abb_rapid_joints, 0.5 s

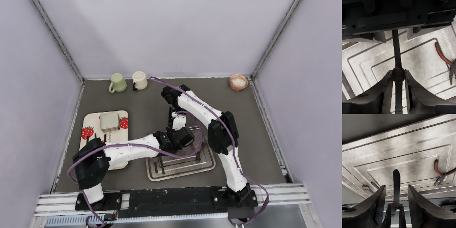R joints 35 129 116 -78 1 43, 320 -50 93, -2 -2 -100, -13 -99 2, 36. L joints -64 104 74 -28 -33 -39, 256 -40 106, 68 -15 -72, -23 -97 -1, 19. Camera -105 -2 918, 53 -2 -85, -2 -100 1
T_ROB_R: MoveAbsJ [34.8,128.6,115.8,-77.7,1.2,43.2], vmax, fine, tool0;
T_ROB_R: g_MoveTo 35.5;
T_ROB_L: MoveAbsJ [-63.8,103.7,74.1,-28.0,-32.8,-39.3], vmax, fine, tool0;
T_ROB_L: g_MoveTo 19.1;

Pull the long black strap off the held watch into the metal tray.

T_ROB_R: MoveAbsJ [34.8,127.9,115.8,-77.6,1.2,43.3], vmax, fine, tool0;
T_ROB_R: g_MoveTo 31.9;
T_ROB_L: MoveAbsJ [-63.8,103.9,74.1,-28.0,-32.6,-39.2], vmax, fine, tool0;
T_ROB_L: g_MoveTo 0.0;
